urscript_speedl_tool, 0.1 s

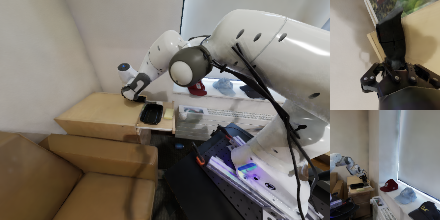R -269 451 725, -12 87 47, -43 38 -82, 51. Camera 480, 3 63 78, 100 -5 0

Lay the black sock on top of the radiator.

speedl(in_tool([0.000, 0.000, 0.000, 0.00, 0.00, 0.00]), a=5)
rq_move(223)
